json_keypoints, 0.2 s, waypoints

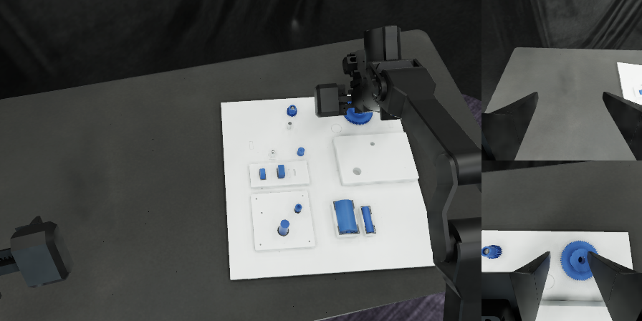R 574 -345 50, 50 -8 -86, -17 -99 0, 48. L 357 241 291, 77 -2 -64, -1 -100 2, 86. Camera 152 -6 749, 44 -10 -89, -25 -97 -1
{"right": {"points": [513.3, -334.7, 153.1, 579.4, -311.3, 50.0, 568.1, -378.0, 49.9]}, "left": {"points": [264.4, 243.4, 367.6, 356.2, 187.8, 292.0, 357.5, 293.8, 290.1]}}

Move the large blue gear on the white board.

{"right": {"points": [510.1, -353.4, 151.3, 576.1, -332.1, 47.7, 562.6, -398.4, 47.6]}, "left": {"points": [264.4, 243.3, 367.7, 356.2, 187.8, 292.1, 357.5, 293.8, 290.2]}}
